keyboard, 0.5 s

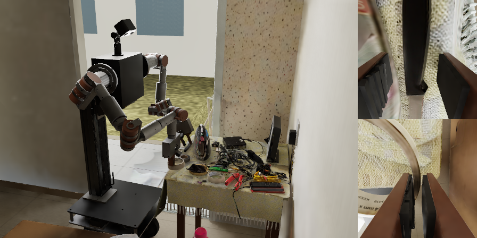R -38 795 1508, -1 100 -1, -36 -1 -93, 6. L 53 850 1882, 40 89 -23, -85 45 28, 36. Camera 876, 0 34 94, 100 0 0

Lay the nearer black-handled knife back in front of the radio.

R> x6 L> a11 r22 w8 x1
